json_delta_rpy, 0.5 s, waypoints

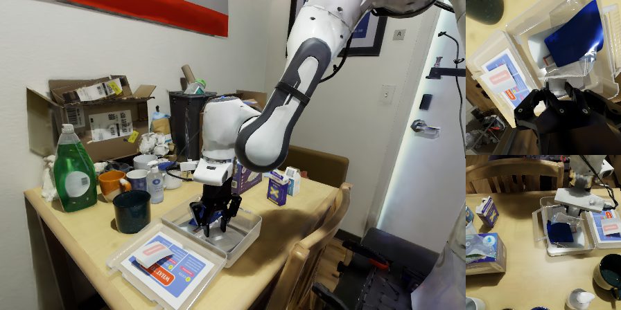R 491 111 56, 1 2 -100, -33 -94 -2, 47. Camera 127 490 451, 61 -73 -32, -76 -65 5

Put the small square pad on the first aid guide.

{"arm": {"position": {"x": -10.4, "y": 61.4, "z": 41.0}, "rotation": {"roll": -7.4, "pitch": 1.5, "yaw": 14.3}, "grip": 0.41}}
